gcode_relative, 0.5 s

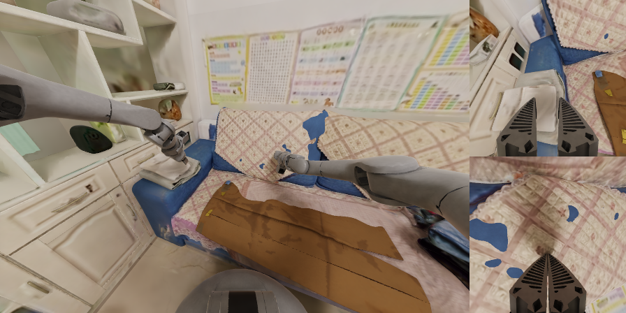R 890 -278 231, 93 -4 -36, 12 97 20, 0. L 704 337 299, 65 17 -74, -27 -86 -43, 59. Base. Camera 39 24 705, 87 0 -50, 0 -100 0

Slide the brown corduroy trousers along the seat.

T1 G91 G1 X-1.7 Y-5.1 Z0.1
T2 G91 G1 X0.0 Y0.0 Z0.0 A0.0 B0.0 C0.0 S60.1
M100 (base) -0.1 0.1 0.0
